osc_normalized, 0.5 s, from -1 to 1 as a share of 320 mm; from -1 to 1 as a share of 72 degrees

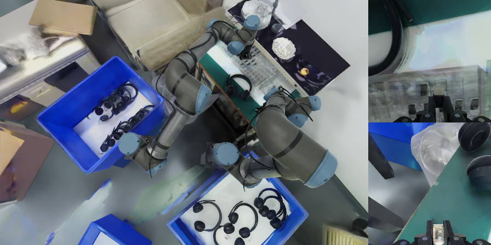R 302 -469 70, 10 57 -81, 96 -27 -7, 16. L 650 -349 99, 5 -12 -99, 81 59 -3, 13. Camera -88 -43 1135, 24 2 -97, 10 -99 0

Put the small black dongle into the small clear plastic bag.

[0.026, 0.072, 0.090, 0.160, 0.314, -0.380, 1.00, -0.217, 0.071, 0.132, 0.101, 0.201, 0.454, 1.00]
